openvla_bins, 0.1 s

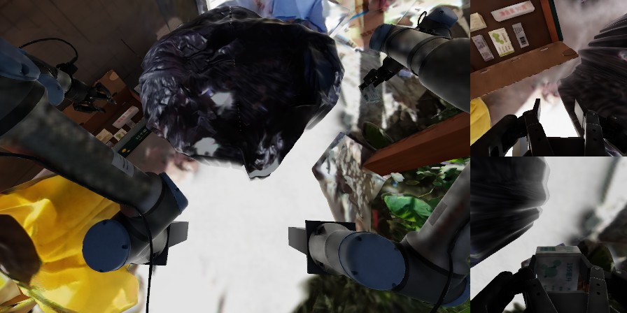R 583 -307 931, -21 40 89, 93 -21 31, 60. L -509 -201 853, 30 19 93, 81 -57 -14, 51. Camera 1183, -2 -28 -96

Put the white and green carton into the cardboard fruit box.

117 129 113 127 126 131 176 140 127 114 130 132 130 148
